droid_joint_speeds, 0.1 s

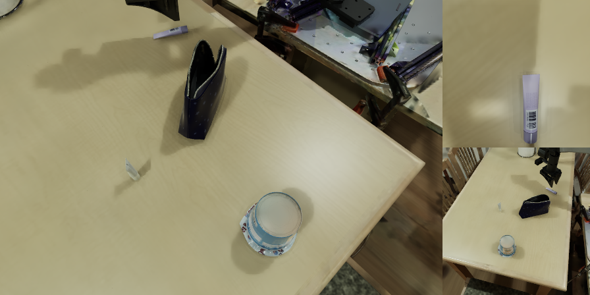R joints -25 129 113 -72 2 7, 364 -174 90, 2 -5 -100, -54 -84 4, 42. Camera 656 320 542, -28 -34 -90, -75 66 -2

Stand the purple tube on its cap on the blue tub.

[-0.07, 0.10, 0.10, -0.11, -0.01, -0.08, 0.44]
